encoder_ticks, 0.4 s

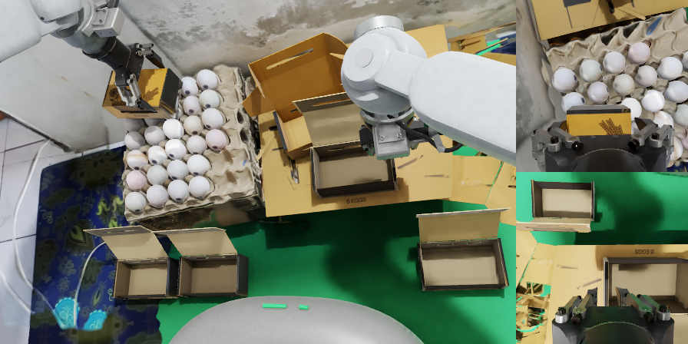R joints 13 47 -65 93 -36 41 -64, 458 -167 247, 3 1 -100, -14 99 1, 27. L joints 139 66 -50 -52 -62 -4 55, 604 305 285, -1 -10 -99, -100 5 0, 96. Camera 161 -203 1006, 32 33 -89, 10 -94 -32
2191,2586,1308,3112,1638,2510,1317,27,3625,2804,1474,1461,1339,2002,2669,96

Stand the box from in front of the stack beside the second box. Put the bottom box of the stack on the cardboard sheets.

2177,2592,1303,3105,1622,2493,1324,18,3651,2782,1458,1498,1322,1952,2684,97
